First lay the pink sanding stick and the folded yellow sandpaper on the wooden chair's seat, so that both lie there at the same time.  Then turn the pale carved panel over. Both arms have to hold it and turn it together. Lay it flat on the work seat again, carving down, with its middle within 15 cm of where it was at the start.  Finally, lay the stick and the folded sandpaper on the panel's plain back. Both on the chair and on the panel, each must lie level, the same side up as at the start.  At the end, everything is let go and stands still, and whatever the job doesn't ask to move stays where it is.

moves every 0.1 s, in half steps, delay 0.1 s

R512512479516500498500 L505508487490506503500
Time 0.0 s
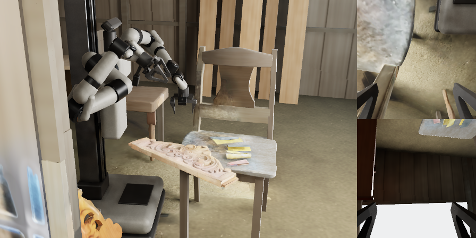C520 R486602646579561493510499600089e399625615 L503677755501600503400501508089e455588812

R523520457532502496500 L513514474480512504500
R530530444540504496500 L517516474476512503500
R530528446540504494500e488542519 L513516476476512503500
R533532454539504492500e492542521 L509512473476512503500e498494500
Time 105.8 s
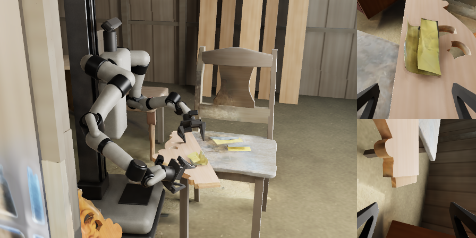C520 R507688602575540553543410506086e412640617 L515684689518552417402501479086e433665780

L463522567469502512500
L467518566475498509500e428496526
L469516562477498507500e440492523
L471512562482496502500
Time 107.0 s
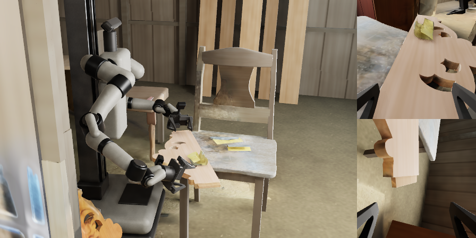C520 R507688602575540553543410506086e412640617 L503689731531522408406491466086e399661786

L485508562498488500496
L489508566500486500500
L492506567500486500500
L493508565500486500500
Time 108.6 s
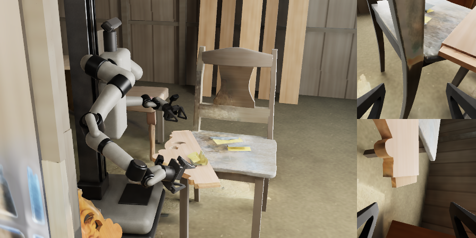C520 R507688602575540553543410506086e412640617 L503697789569530434433494426072e392662776

L501508566500480502494
L499508566500480504500
L499508563500480504500e526516479
L500504568500480502500e532518476
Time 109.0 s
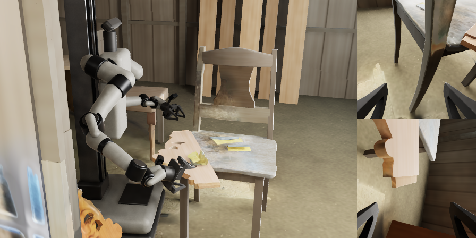C520 R507688602575540553543410506086e412640617 L502698803577533445443495418066e395664773

L499506561498480502500
L495508561500480504494
L494506567500478504494
L492506573500476504495e529510491
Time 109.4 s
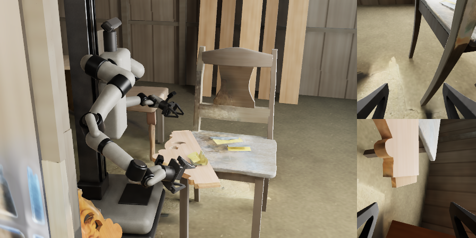C520 R507688602575540553543410506086e412640617 L500700817583535457456495410060e399666771

L492506569500476504500e533512488
L494504567500478504500
L491504565500478504500
L488504570500476504494
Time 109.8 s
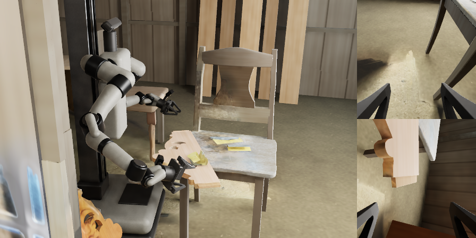C520 R507688602575540553543410506086e412640617 L498701831588538473472495404059e403667770

L486504570500476504494
L487502562500478502500
L487500560500478502500e524504501
L485502564500476504500e527502503
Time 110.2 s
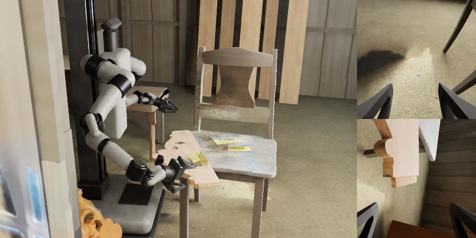C520 R507688602575540553543410506086e412640617 L494701845591540488488496401053e406667771

L485502566500474502500
L481504563498474502500
L477502567498474504500
L479500563500476504500
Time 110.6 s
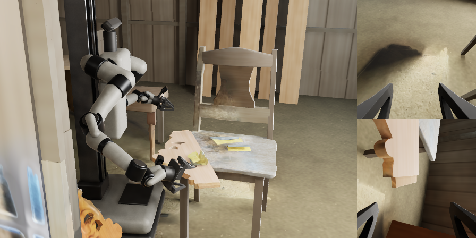C520 R507688602575540553543410506086e412640617 L489702858591541505508496400053e410667772

L481498561500476504500
L477496565500472502500
L476496559500476502500
L476500555498476502500
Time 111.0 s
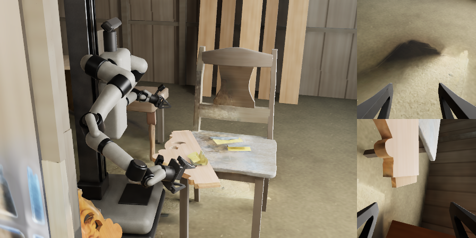C520 R507688602575540553543410506086e412640617 L483702871588543522526497403053e413667774

L475498561498472504500
L469496566498468504500
L469494566498470502500
L477496549498476502500
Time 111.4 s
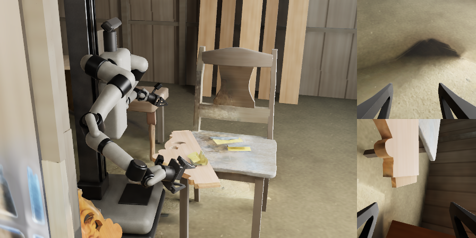C520 R507688602575540553543410506086e412640617 L476703884580545540546497411053e416666777

L475494547498476504500
L472494554498472502500
L461494561498466502500
L462494559498466504500
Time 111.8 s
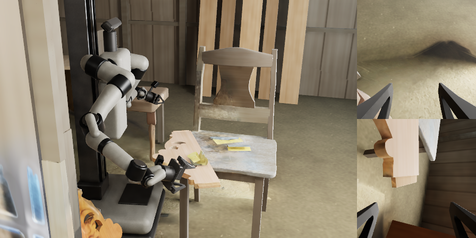C520 R507688602575540553543410506086e412640617 L468702894569547555564497423053e420665780

L462492555496466504500
L460488555496464502500
L460486553496462502500
L463488546496464504500
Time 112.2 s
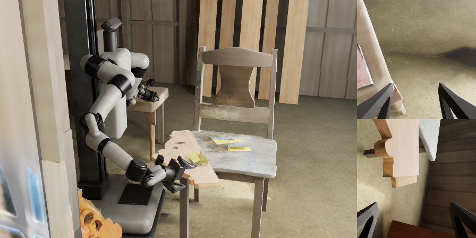C520 R507688602575540553543410506086e412640617 L457702905550550571582498443053e426663784

L481490528498480502500
L482490522498482500500
L472494523496476502500
L476492523494478503500
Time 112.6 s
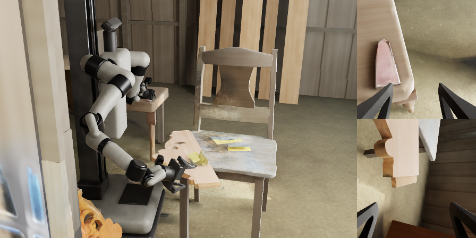C520 R507688602575540553543410506086e412640617 L451701911536552577591499458053e430660787

L492488517496488500500
L494492517498490502500
L494500517496488502500
L498502516496490502500
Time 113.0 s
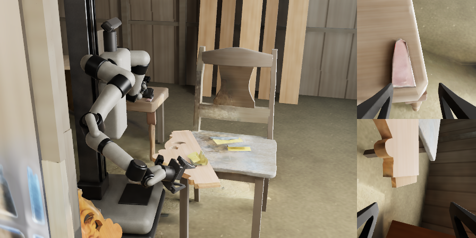C520 R507688602575540553543410506086e412640617 L448701914528554579594500467053e433658790

L502496516498492500500
L500496514498494500500
L501498512498494500500
L501496512498494502500
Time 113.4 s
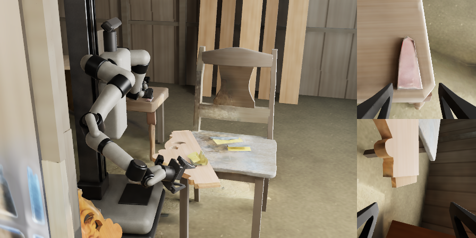C520 R507688602575540553543410506086e412640617 L446702916523556579596500472053e435656793

L504494514498494500500
L505492511
L507492507
L508494503
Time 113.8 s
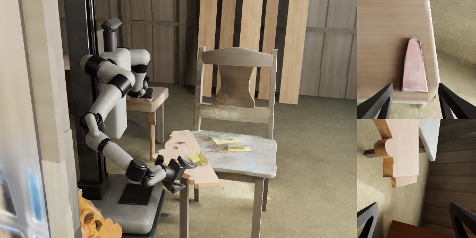C520 R507688602575540553543410506086e412640617 L446702917520557580597500475053e436654794

L508496501
L508494503
L508494503
L504494502
hold
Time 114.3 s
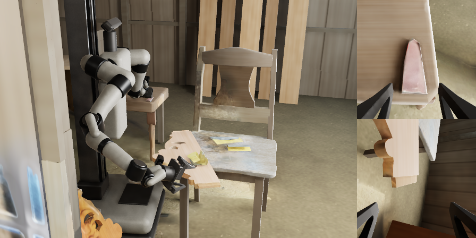C520 R507688602575540553543410506086e412640617 L446701918521557580597500475053e436653795

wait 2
L503512508
L504520516
L504522520
L504514522
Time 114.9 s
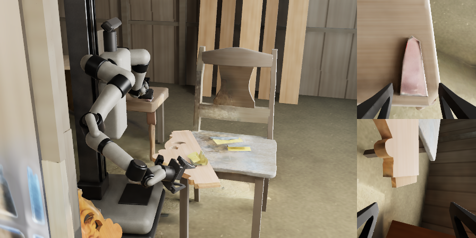C520 R507688602575540553543410506086e412640617 L446705919521558579597499475053e437651798

L504504518
L504504514
L501506510
L500506504
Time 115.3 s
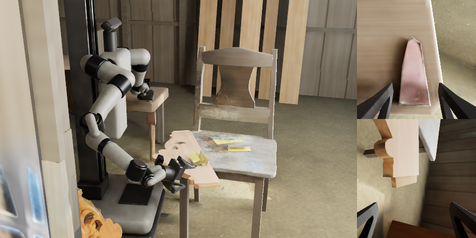C520 R507688602575540553543410506086e412640617 L447708922521557579597499475053e438646802

L501502506500498502500
L503506506
L503506508
L501500506
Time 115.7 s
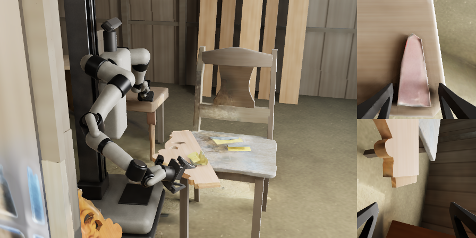C520 R507688602575540553543410506086e412640617 L447710922520558579597500476053e440644805

L498498504
L500504502
L500506500500502500494
L498500500500502500494
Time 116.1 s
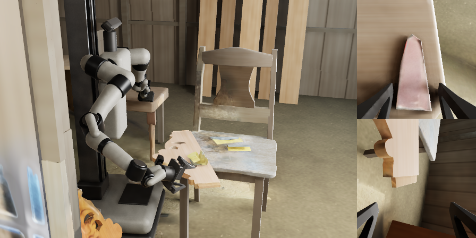C520 R507688602575540553543410506086e412640617 L447710923520557580597500476051e441641807

L498500500500500500488
L500502500500500500488
L502502500500500500488
L498500498500500500488
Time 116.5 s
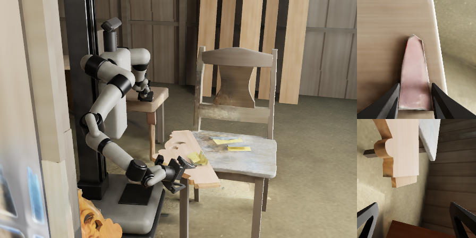C520 R507688602575540553543410506086e412640617 L447710923520557580597500476037e441641807

L498502498500500500494
L502502500500500500494
L504500500500502500494
L498500498500500500504
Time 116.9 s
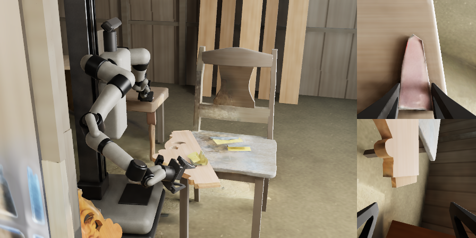C520 R507688602575540553543410506086e412640617 L447710923520557580597500475036e441641807

hold
hold
hold
hold
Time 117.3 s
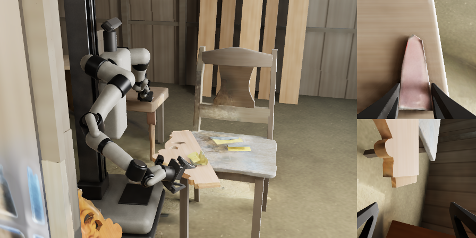C520 R507688602575540553543410506086e412640617 L447710923520557580597500476036e441641807

hold
hold
hold
hold
L498492496
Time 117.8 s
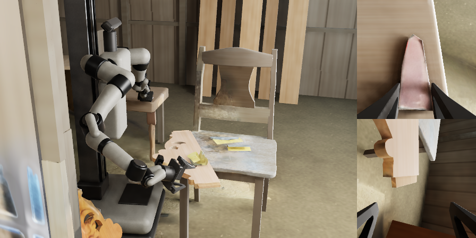C520 R507688602575540553543410506086e412640617 L447709923520557580597500476036e441642806

L497482492
L502480486
L503484477e507534459
L497484474
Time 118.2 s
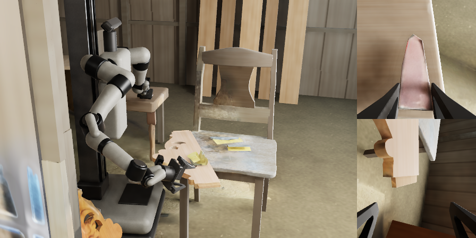C520 R507688602575540553543410506086e412640617 L446704922519556581597501476036e441647800

L499480472
L502474462498504498500
L500472450498506498500
L511482440500520500500
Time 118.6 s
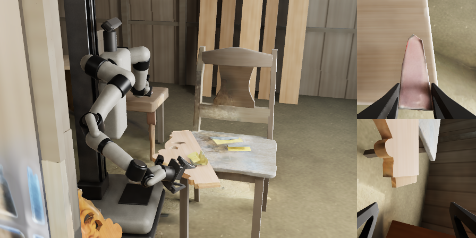C520 R507688602575540553543410506086e412640617 L447696915522555580596500474036e441654791

L521494437502532502500
L525512439500538504500
L536520442496540504500
L544520445496540504500
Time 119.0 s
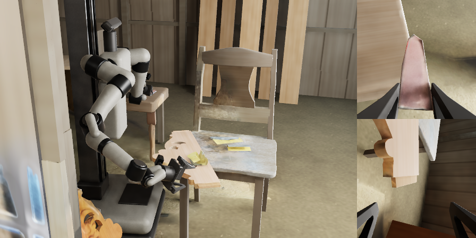C520 R507688602575540553543410506086e412640617 L453694904541554573587501450036e436661781

L542514445498540502500
L542516441498540502500
L539516439498538504500
L541512439498538502500
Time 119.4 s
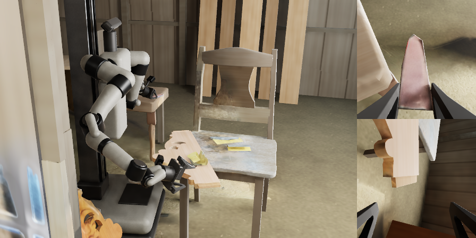C520 R507688602575540553543410506086e412640617 L461696893558556559571501429036e429665775

L541512437498538502500
L537512437496536502500
L539512433496536500500
L537508433496536500500
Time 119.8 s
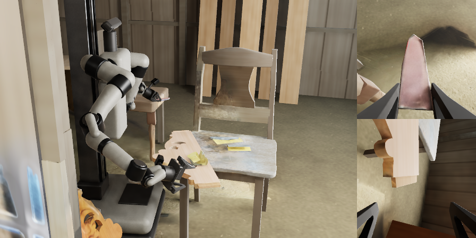C520 R507688602575540553543410506086e412640617 L469697881570558542551501414036e423667771

L533510434496534500500
L531510432496534500500
L532510430496534500500
L532508428496534500500
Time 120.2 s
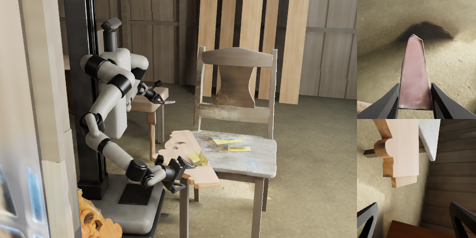C520 R507688602575540553543410506086e412640617 L475699868577559523529499404036e418668768

L530506426496534500500
L523506437496526500500
L521508437496526498500
L524506429496530498500e469500491
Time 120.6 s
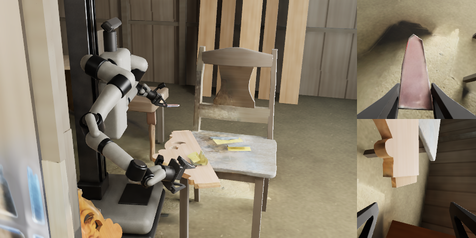C520 R507688602575540553543410506086e412640617 L480699855580559506510497401036e413669765

L521506433494528499500e469498495
L519504433496528500500
L518504430496528500500
L522502429496528498500
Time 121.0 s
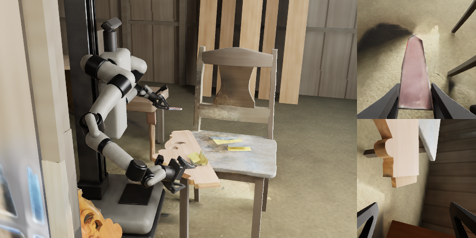C520 R507688602575540553543410506086e412640617 L485699842580559489491494401036e408669764

L516504430494528499500
L514504426494528499500
L516502428494526497500e468494502
L516502426494526497500e466492504
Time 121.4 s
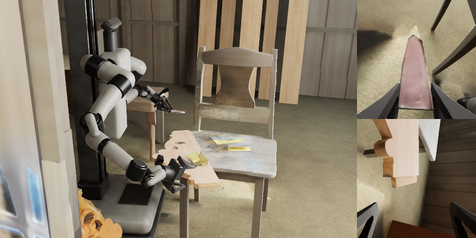C520 R507688602575540553543410506086e412640617 L488699828578556472473490404036e404668762

L510504426494528501500
L512498428496528498500
L514496426496528496500
L509496422494528497500
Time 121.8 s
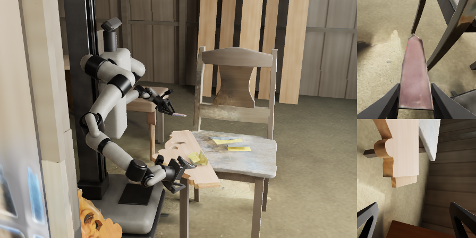C520 R507688602575540553543410506086e412640617 L491699814572555458457488411036e400667762

L508498429494526497500e473490511
L508498429494524497500e472490515
L506498429494526499500
L508496425494526497500
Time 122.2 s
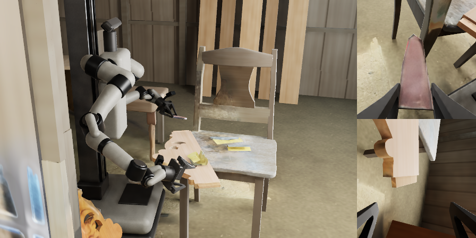C520 R507688602575540553543410506086e412640617 L493698800565551444443485420036e396666763

L507494423493526495500
L507494421491526495500e480490516
L505494423492524497500e479488525
L506494425494524497500
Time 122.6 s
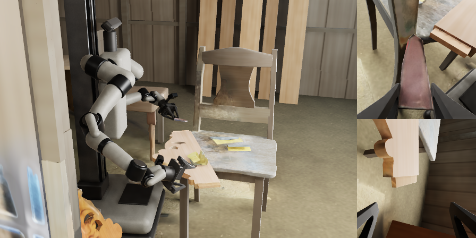C520 R507688602575540553543410506086e412640617 L494696785556546431429483431036e394666765

L505492423494524497500
L505490423493524495500
L503490423493522495500e489490525
L501492421492522497500e487488532
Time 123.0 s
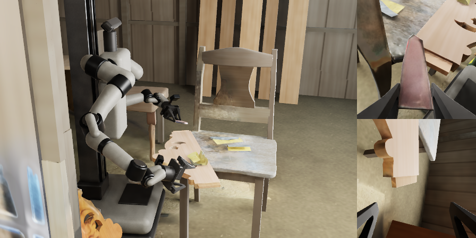C520 R507688602575540553543410506086e412640617 L496694771546541421419483443036e392665767

L499492424492522497500
L504492425492520497500
L505490423494520497500
L506492429496518496500e506494534
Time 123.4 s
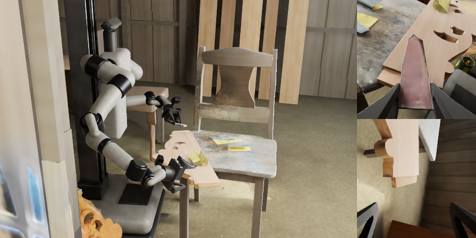C520 R507688602575540553543410506086e412640617 L496692755535536413412481457036e392664772

L512492430496516496500e513494541
L512496428496518498500
L514494426498518496500
L518496431502516496500
